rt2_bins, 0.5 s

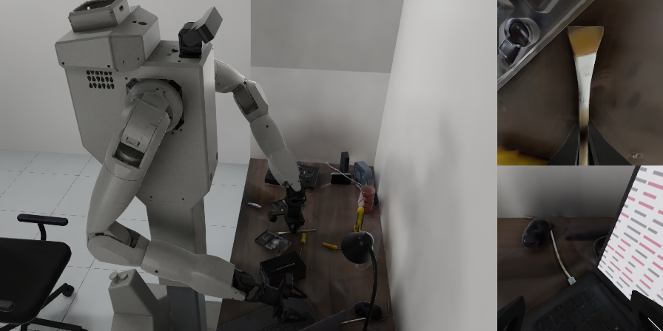R 452 -246 115, 94 -1 -35, -1 -100 0, 89. L 414 225 12, 1 -1 -100, -25 97 -2, 7. Base. Camera 379 -1239 1334, -8 82 -56, 99 10 0

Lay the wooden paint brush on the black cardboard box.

0 128 128 128 128 128 128 3 122 119 166 138 131 138 247 128 128 128
